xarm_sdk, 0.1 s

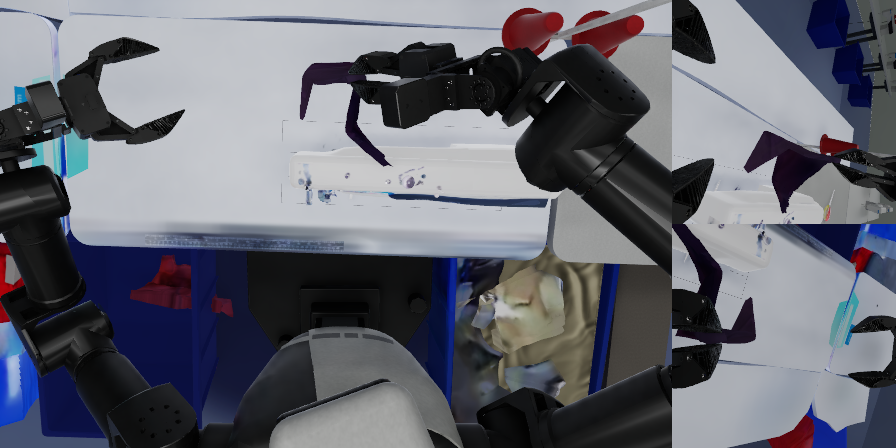R 498 -20 365, 7 64 -77, 96 16 22, 10. L 498 255 322, 31 -82 -48, -94 -35 0, 91. Camera 446 9 1176, -20 0 -98, 0 -100 0
right.set_servo_cartesian([497.8, -20.1, 365.0, 164.0, -36.9, 109.3])
right.set_gripper_position(91)
left.set_servo_cartesian([498.1, 254.8, 322.1, -179.9, -61.4, -69.5])
left.set_gripper_position(837)

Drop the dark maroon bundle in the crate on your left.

right.set_servo_cartesian([510.5, 19.2, 348.6, 163.7, -36.4, 112.3])
right.set_gripper_position(0)
left.set_servo_cartesian([485.1, 244.6, 321.7, -180.9, -64.4, -73.6])
left.set_gripper_position(845)
